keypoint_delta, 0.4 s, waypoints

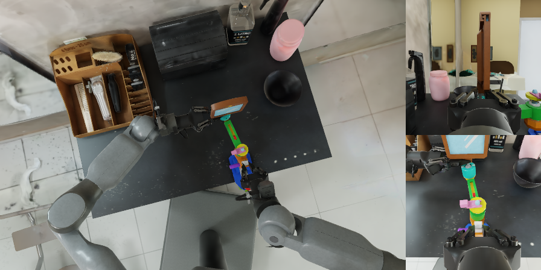R 158 1030 20, -15 83 54, 97 0 26, 18. L 83 992 200, 97 0 24, 24 -1 -97, 17. Camera 1150, 1 99 12, 100 -1 0

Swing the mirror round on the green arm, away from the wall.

R501507499514501500486501492 L464499477496500514503499485
